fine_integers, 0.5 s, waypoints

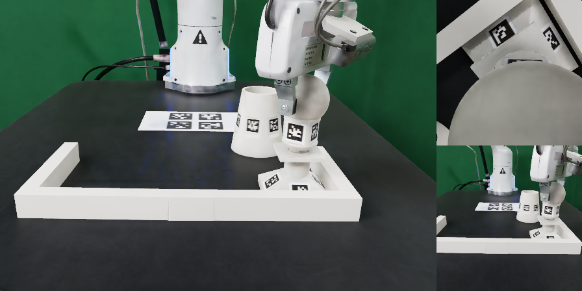R 599 103 132, 0 0 -100, 79 -61 1, 79. Camera 1082 -41 249, -93 8 -35, 8 100 3
59871,10290,13205,28108,13908,1,7898

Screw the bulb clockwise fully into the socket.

59814,10184,13246,28108,13908,1,1866
